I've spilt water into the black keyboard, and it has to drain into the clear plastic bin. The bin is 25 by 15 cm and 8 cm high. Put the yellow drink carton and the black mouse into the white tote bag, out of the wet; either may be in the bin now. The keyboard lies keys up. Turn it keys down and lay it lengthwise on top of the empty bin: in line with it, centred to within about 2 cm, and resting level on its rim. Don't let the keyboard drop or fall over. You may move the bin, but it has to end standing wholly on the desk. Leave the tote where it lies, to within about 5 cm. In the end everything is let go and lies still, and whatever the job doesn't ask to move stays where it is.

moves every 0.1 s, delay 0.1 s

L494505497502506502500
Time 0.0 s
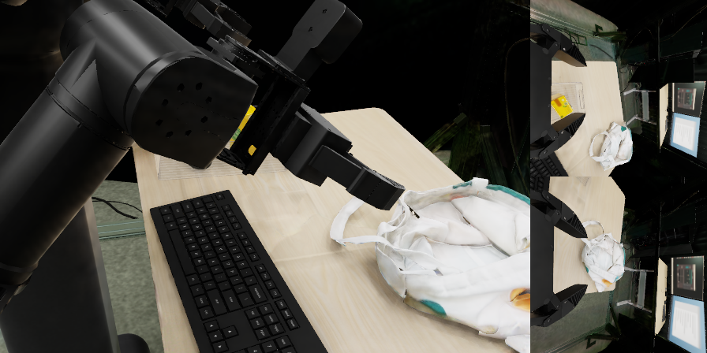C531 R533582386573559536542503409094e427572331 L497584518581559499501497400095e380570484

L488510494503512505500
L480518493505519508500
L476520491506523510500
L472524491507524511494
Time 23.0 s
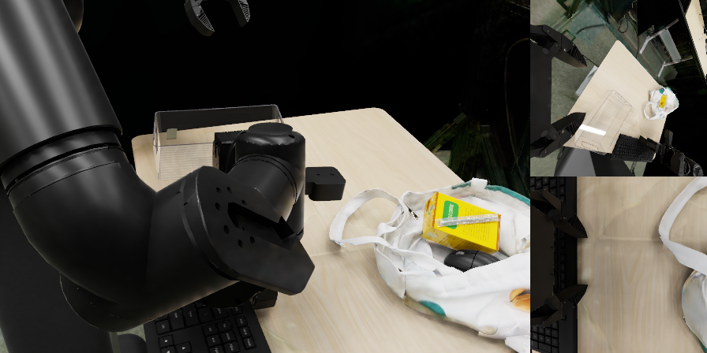C531 R494643404497600499529500404095e480561326 L483590546544579457430500429094e392496540

R488502492e503492490
R489502492
R490501494500500501500
R491502494
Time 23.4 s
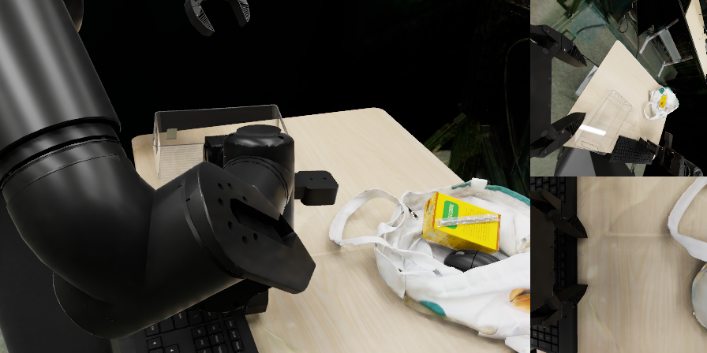C531 R491643402497600500527500404095e480559323 L483590546544579457430500429094e392496540

R491502494499501501500
R490502494e503495495
R491502495e505493495
R495502497
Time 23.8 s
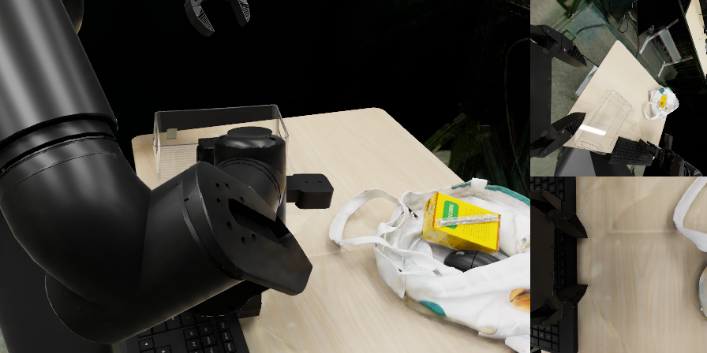C531 R490643400497600499526500403095e480558321 L483590546544579457430500429094e392496540

R496501498
R496501498
R496501498
R497501499
R497501499
R497501499
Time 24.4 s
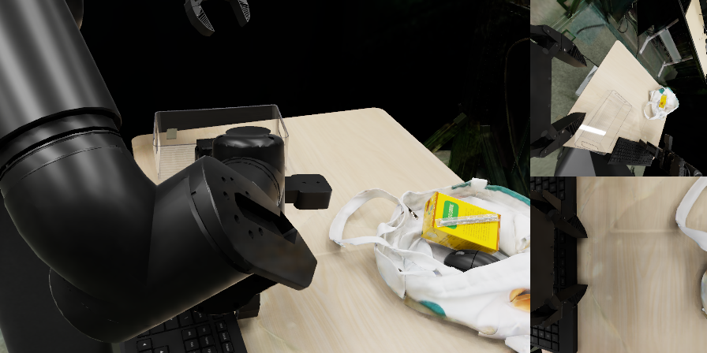C531 R489643400497600499526500404094e481557321 L483590546544579457430500429094e392496540

R498501499
R498501499
R498501499
R498501499
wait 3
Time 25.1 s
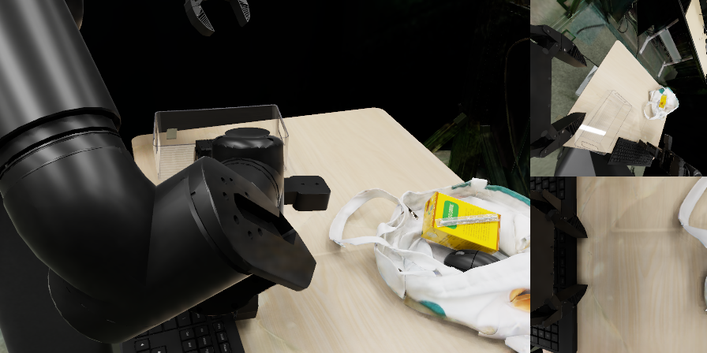C531 R489643399497600499526500404095e481557321 L483590546544579457430500429094e392496540

hold
R504499502
R509498503
R510482503503502498500
R511466504506505497500
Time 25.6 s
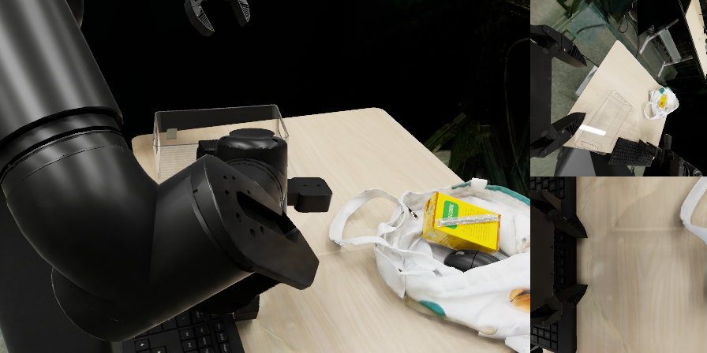C531 R489643399496600499526500404095e481556319 L483590546544579457430500429094e392496540

R500465499513511495500
R490471493518516493500
R478477486520518493500e466464447
R476480487521518493500
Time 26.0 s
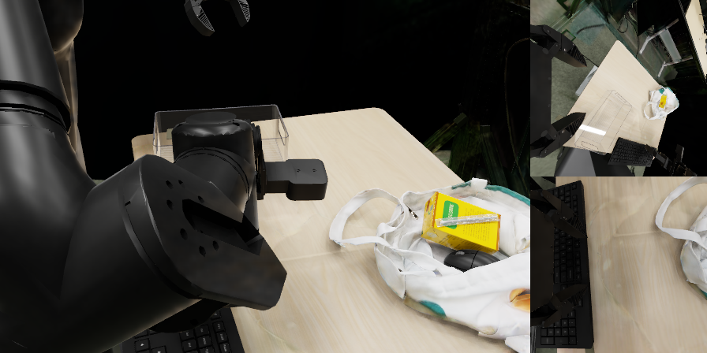C531 R487630397507597522506522403095e472546303 L483590546544579457430500429094e392496540

R472483485520517494500
R472484485520517495500
R472487488520518495500
R473490488519518494500
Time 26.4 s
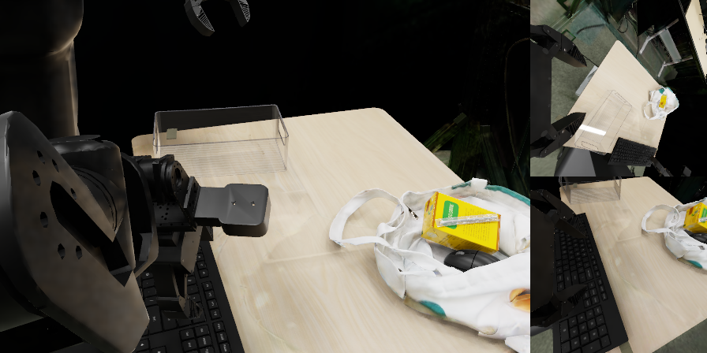C531 R477624391526585546486551415095e460533291 L483590546544579457430500429094e392496540

R472494492519518495500
R473497492519518495500
R474500496520518494500
R475502498519518494500
